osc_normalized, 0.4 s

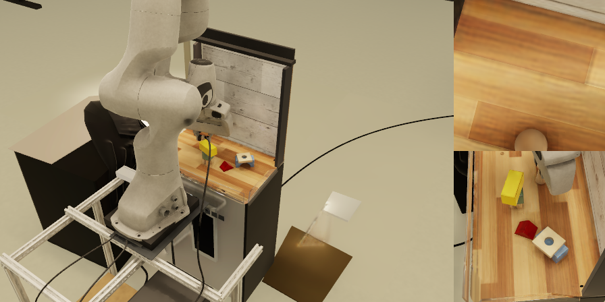R 316 86 49, 0 1 -100, 26 -97 -1, 19. Camera -634 -641 874, 67 45 -59, 55 -83 0

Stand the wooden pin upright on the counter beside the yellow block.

[-0.002, 0.003, 0.001, 0.000, 0.000, 0.000, 0.55]
